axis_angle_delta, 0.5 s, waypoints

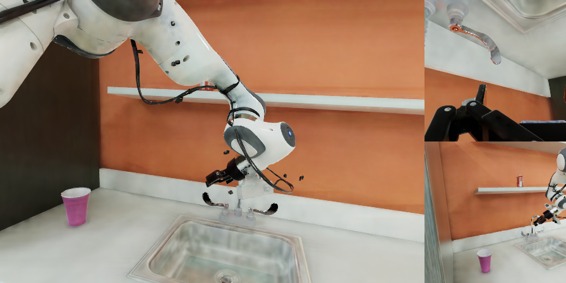R 643 -176 186, 47 63 -62, -78 62 3, 87. Camera -95 -344 450, 96 25 -15, 26 -96 6

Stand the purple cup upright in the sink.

position: -4.5 19.8 -2.0; rotation: 0.03 -0.05 1.00 31.0; gripper: 8.7
